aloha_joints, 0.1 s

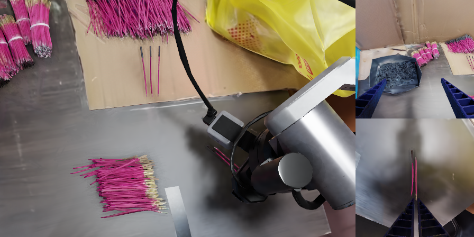R joints -77 -40 100 -120 -60 68 -13, 190 -93 33, 0 0 -100, 48 -88 0, 8. L joints 24 36 28 -142 55 58 97, 352 328 237, 81 -20 -56, -26 -97 -3, 103. Camera 226 141 715, 13 -21 -97, -37 -92 15
[0.419, 0.635, 0.481, -2.471, 0.967, 1.008, 1.696, 1.00, -1.348, -0.690, 1.741, -2.096, -1.051, 1.195, -0.220, 0.08]

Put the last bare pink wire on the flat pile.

[0.419, 0.635, 0.481, -2.471, 0.967, 1.008, 1.696, 1.00, -1.337, -0.682, 1.749, -2.077, -1.036, 1.184, -0.224, 0.08]
